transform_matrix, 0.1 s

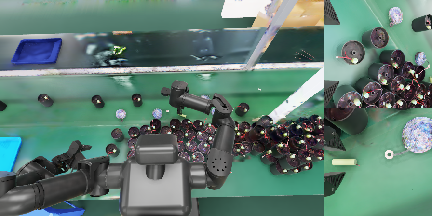R 481 -160 67, -9 -8 -99, 91 -40 -5, 40. L 167 353 174, 41 -40 -82, -69 -72 0, 97. Camera -101 -36 1227, 46 1 -89, -2 -100 -2
right matrix: 0.397 0.914 -0.090 0.481 0.911 -0.404 -0.082 -0.160 -0.111 -0.050 -0.993 0.067; gripper: 0.040
left matrix: 0.589 -0.695 0.413 0.167 -0.570 -0.719 -0.398 0.353 0.573 -0.001 -0.819 0.174; gripper: 0.097

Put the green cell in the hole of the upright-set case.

right matrix: 0.384 0.916 -0.118 0.486 0.886 -0.401 -0.232 -0.146 -0.260 -0.016 -0.966 0.064; gripper: 0.032
left matrix: 0.588 -0.697 0.411 0.167 -0.571 -0.717 -0.399 0.353 0.573 0.000 -0.819 0.174; gripper: 0.099
